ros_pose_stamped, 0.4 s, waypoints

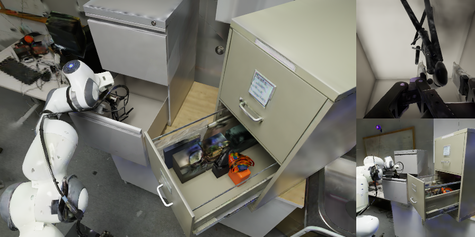R 667 303 284, 40 1 -92, -8 100 -2, 33. Camera 107 -351 1113, 57 29 -77, 45 -89 0
pose: {position: {x: 0.6671, y: 0.3034, z: 0.2843}, orientation: {x: -0.043, y: 0.978, z: -0.002, w: 0.202}}
gripper: {position: 0.0330}

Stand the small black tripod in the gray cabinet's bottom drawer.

pose: {position: {x: 0.6660, y: 0.3049, z: 0.2778}, orientation: {x: -0.046, y: 0.980, z: 0.007, w: 0.194}}
gripper: {position: 0.0003}
